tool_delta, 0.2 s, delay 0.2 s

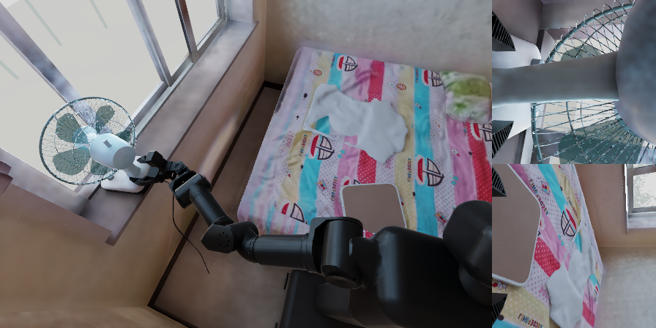R 723 968 245, -33 26 91, 94 1 34, 94. L -501 820 469, -96 20 18, 17 -5 98, 76. Camera 1164, -4 86 51, 100 4 0

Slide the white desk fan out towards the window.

R500500500500500500499 L505502500500501500448
